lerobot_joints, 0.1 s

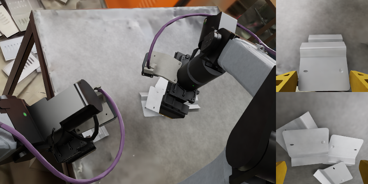R joints -25 99 59 -42 0 -89, 291 -445 48, 13 -6 -99, 89 -43 14, 86. L joints -68 128 88 -8 1 1, 211 -216 45, 24 -62 -75, -94 -35 -1, 59. Camera -5 1 714, 36 -45 -82, -18 -89 41
{"right_j1.pos": -25.0, "right_j2.pos": 98.5, "right_j3.pos": 59.2, "right_j4.pos": -42.4, "right_j5.pos": 0.0, "right_j6.pos": -89.1, "right_grip.pos": 93, "left_j1.pos": -68.0, "left_j2.pos": 128.4, "left_j3.pos": 87.8, "left_j4.pos": -8.0, "left_j5.pos": 0.8, "left_j6.pos": 1.3, "left_grip.pos": 64}

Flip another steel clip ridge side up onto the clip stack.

{"right_j1.pos": -24.8, "right_j2.pos": 98.5, "right_j3.pos": 58.6, "right_j4.pos": -43.0, "right_j5.pos": 0.3, "right_j6.pos": -89.4, "right_grip.pos": 94, "left_j1.pos": -67.8, "left_j2.pos": 128.7, "left_j3.pos": 88.9, "left_j4.pos": -10.4, "left_j5.pos": 0.8, "left_j6.pos": 1.9, "left_grip.pos": 57}
